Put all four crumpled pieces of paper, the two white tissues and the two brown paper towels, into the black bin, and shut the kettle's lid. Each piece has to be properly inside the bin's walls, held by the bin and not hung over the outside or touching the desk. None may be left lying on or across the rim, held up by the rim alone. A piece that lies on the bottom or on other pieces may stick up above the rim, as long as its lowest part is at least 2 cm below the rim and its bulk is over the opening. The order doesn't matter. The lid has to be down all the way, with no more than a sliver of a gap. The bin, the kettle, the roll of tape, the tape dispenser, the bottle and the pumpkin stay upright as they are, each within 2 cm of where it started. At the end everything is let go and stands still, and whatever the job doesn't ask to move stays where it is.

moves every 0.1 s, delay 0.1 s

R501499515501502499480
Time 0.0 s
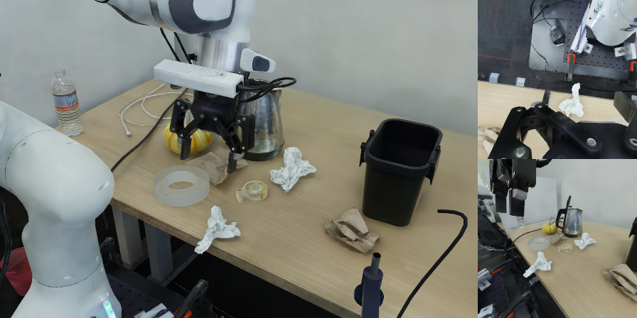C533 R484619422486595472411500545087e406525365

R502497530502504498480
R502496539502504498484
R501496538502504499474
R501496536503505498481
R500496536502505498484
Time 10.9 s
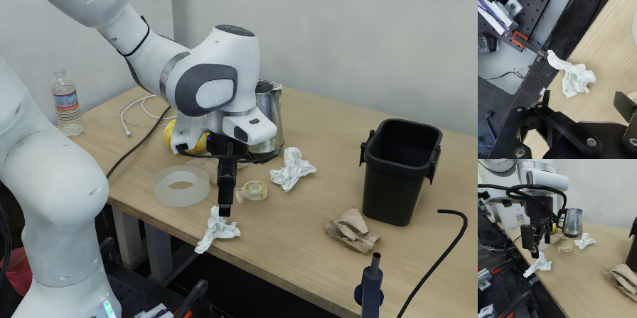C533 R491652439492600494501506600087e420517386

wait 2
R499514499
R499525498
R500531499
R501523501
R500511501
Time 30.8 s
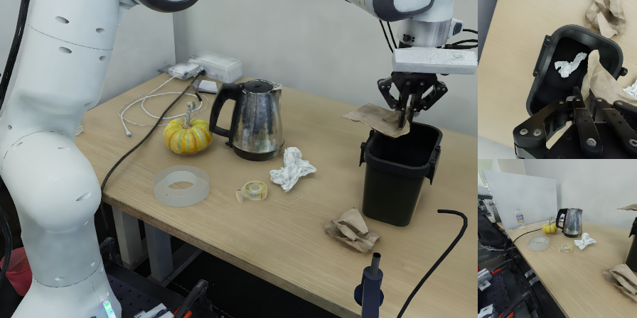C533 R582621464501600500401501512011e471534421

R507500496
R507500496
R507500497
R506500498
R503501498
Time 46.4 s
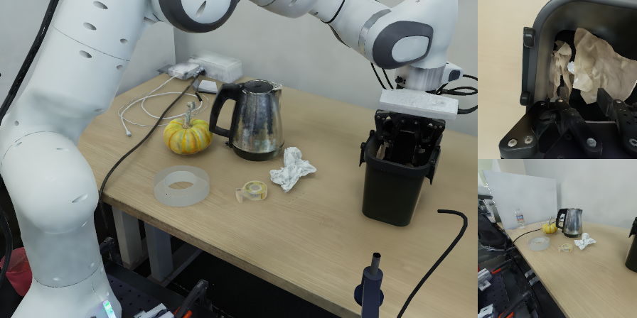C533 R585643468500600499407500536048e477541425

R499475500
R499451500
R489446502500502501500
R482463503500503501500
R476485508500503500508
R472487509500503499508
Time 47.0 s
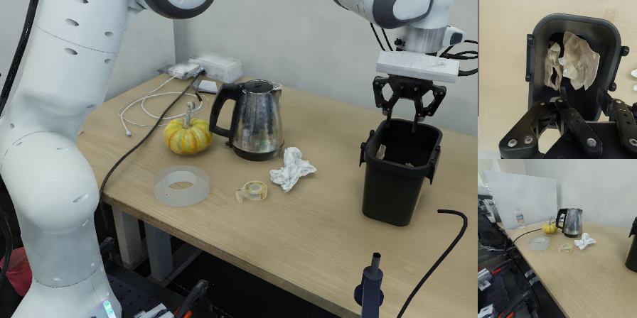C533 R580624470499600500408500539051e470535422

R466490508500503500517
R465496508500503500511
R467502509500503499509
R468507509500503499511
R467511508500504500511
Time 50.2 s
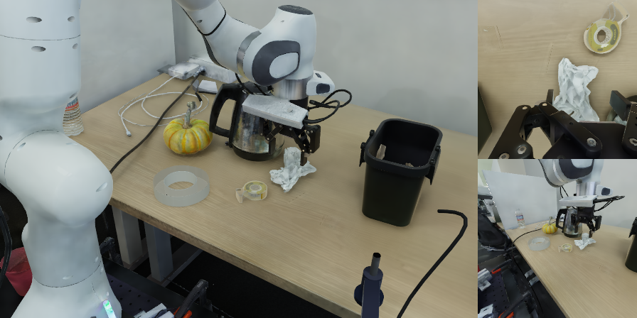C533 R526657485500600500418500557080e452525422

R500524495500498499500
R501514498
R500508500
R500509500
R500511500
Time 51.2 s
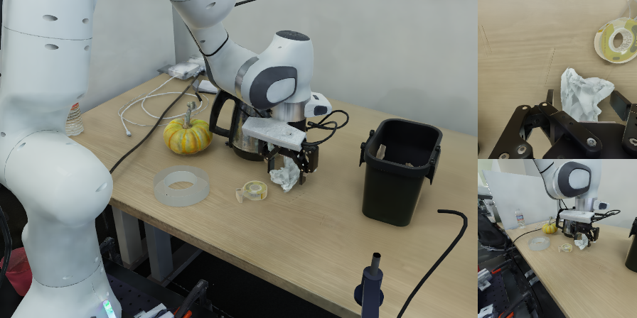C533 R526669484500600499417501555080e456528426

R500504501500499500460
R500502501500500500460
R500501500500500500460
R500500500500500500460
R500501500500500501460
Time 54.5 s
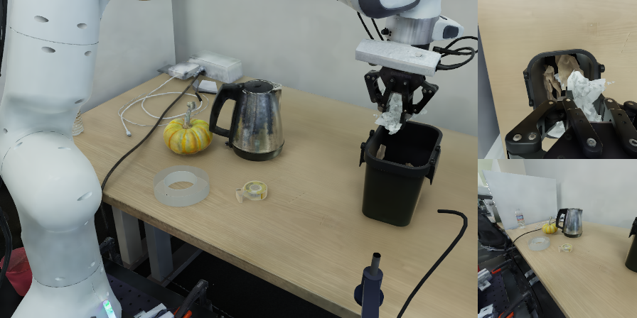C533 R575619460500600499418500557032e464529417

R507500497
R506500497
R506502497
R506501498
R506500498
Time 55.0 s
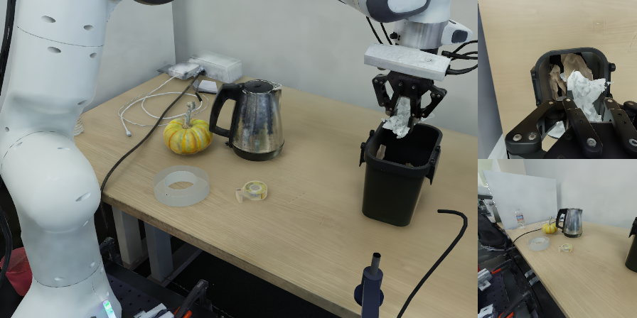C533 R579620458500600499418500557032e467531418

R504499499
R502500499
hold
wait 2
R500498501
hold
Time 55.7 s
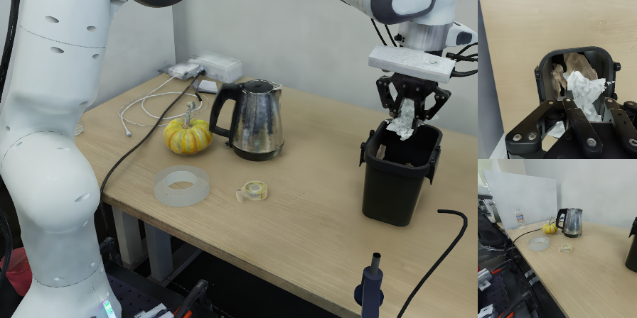C533 R580620458500600500418500557032e468532419

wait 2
R500515500
R500529499
R501535499
R501523501
R500513502
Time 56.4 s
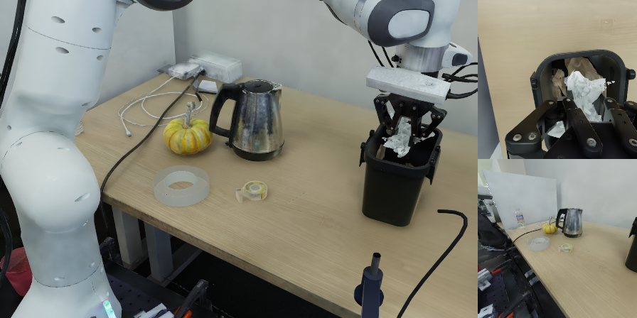C533 R580631457499600499418500557032e470533420

R500513501
R500517500
R501514500
R500509501
R500507501
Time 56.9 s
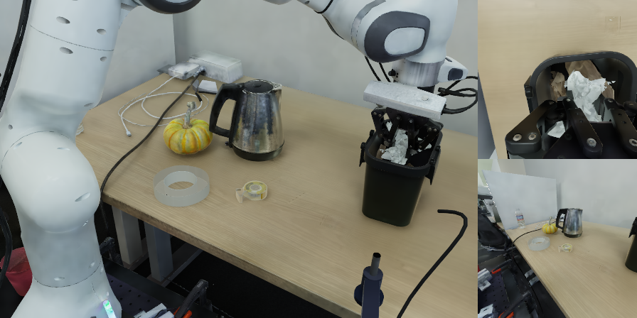C533 R580637457499600499418500557032e471534421

R500508501
R501508500
R501507500
R500505500500500499522
R500504501500500499522
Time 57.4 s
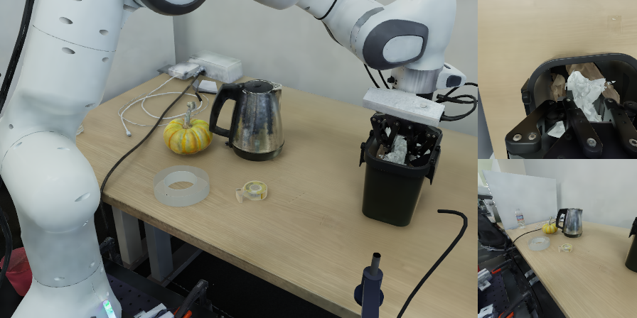C533 R580641457500600499418500557032e472535421

R500502501500500500522
R500500500500500500515
R500500500500500500506
hold
hold
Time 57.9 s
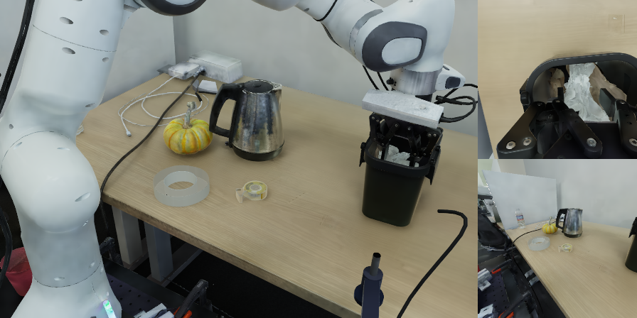C533 R580641458500600499418500557054e471534421

hold
R500476500
R500451500
R498433499
R498437498
R500469499
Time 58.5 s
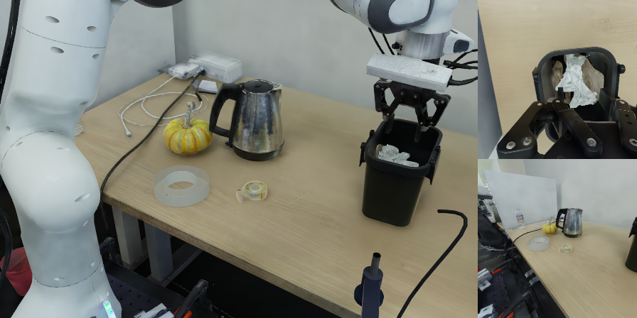C533 R580618457500600500418500557054e468531418

R500491500
R500503500
hold
hold
hold
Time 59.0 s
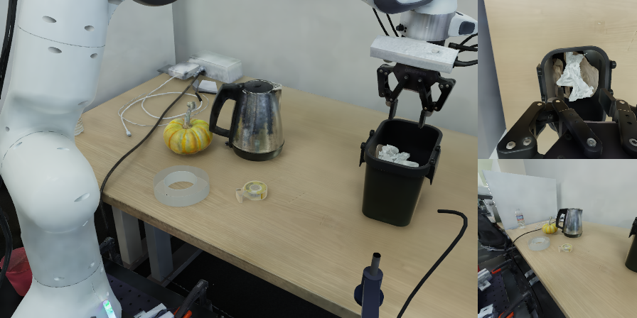C533 R580616458500600500418500557054e467531418

hold
hold
hold
hold
hold
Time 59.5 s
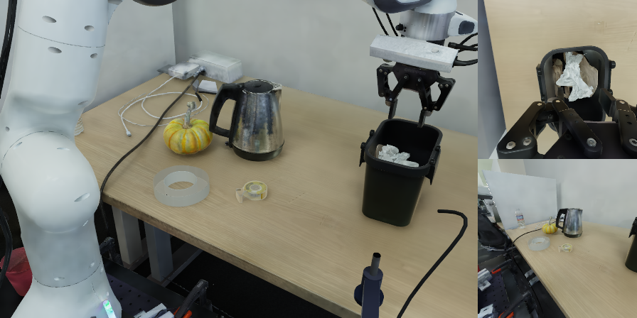C533 R580615458500600500418500557054e467531418

hold
hold
hold
hold
hold
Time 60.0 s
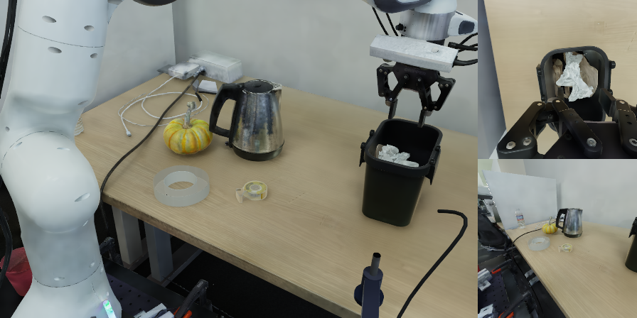C533 R580615458500600500418500557054e467531418

hold
hold
hold
hold
hold
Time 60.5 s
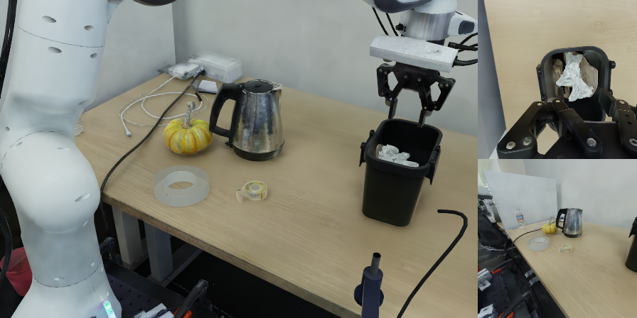C533 R580615458500600499418500557054e467531418

done
